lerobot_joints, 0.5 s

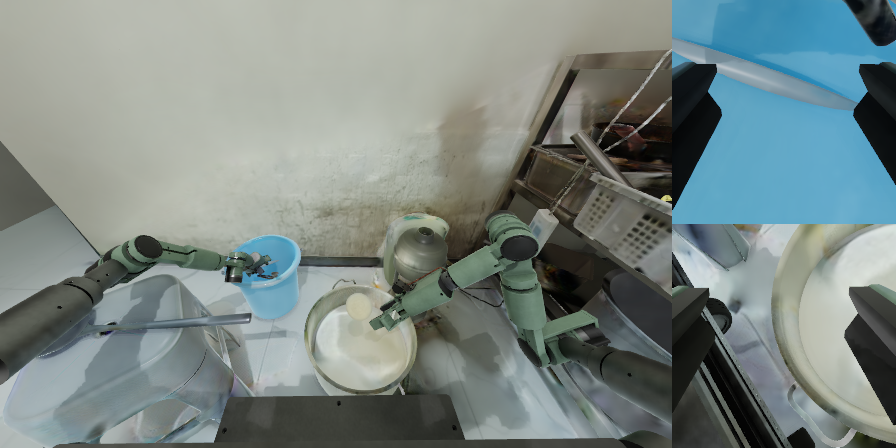R joints 134 -78 -93 -119 67 116 18, 414 -108 501, 10 61 -79, 78 -54 -32, 53. L joints 17 71 46 -45 -61 18 48, 874 384 202, 59 8 -80, -55 76 -34, 53. Torso joints 113. Base. Camera 102 -3 1013, 81 1 -58, -1 -100 -2
{"right_j1.pos": 133.7, "right_j2.pos": -78.4, "right_j3.pos": -93.3, "right_j4.pos": -118.9, "right_j5.pos": 67.1, "right_j6.pos": 115.7, "right_j7.pos": 18.2, "right_grip.pos": 70, "left_j1.pos": 16.8, "left_j2.pos": 70.9, "left_j3.pos": 46.1, "left_j4.pos": -45.0, "left_j5.pos": -61.2, "left_j6.pos": 18.1, "left_j7.pos": 48.5, "left_grip.pos": 70, "t1.pos": 113.2, "forward.pos": 0.0, "left.pos": 0.0, "turn_left.pos": 0.0}

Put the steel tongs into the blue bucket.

{"right_j1.pos": 133.7, "right_j2.pos": -78.4, "right_j3.pos": -93.3, "right_j4.pos": -118.9, "right_j5.pos": 67.1, "right_j6.pos": 115.7, "right_j7.pos": 18.2, "right_grip.pos": 72, "left_j1.pos": 5.5, "left_j2.pos": 59.4, "left_j3.pos": 40.6, "left_j4.pos": -69.4, "left_j5.pos": -49.5, "left_j6.pos": 30.2, "left_j7.pos": 42.3, "left_grip.pos": 72, "t1.pos": 113.3, "forward.pos": 0.0, "left.pos": 0.0, "turn_left.pos": 0.0}
